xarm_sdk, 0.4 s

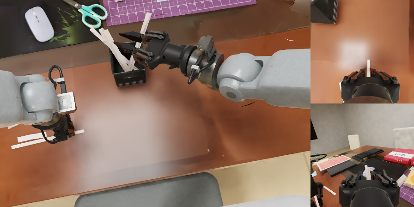R 554 -3 192, 55 80 -25, 79 -59 -14, 28. L 397 166 11, 1 -12 -99, -100 -6 -1, 15. Camera 113 -11 1061, 29 -5 -95, -17 -99 0
right.set_servo_cartesian([553.6, -2.9, 191.5, -151.6, -73.3, 25.9])
right.set_gripper_position(266)
left.set_servo_cartesian([396.9, 165.6, 10.9, -179.7, -6.7, -86.9])
left.set_gripper_position(143)

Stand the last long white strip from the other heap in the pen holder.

right.set_servo_cartesian([528.1, -57.1, 206.2, -150.0, -72.9, 24.0])
right.set_gripper_position(275)
left.set_servo_cartesian([394.9, 163.8, 8.5, -180.0, -7.1, -86.9])
left.set_gripper_position(0)
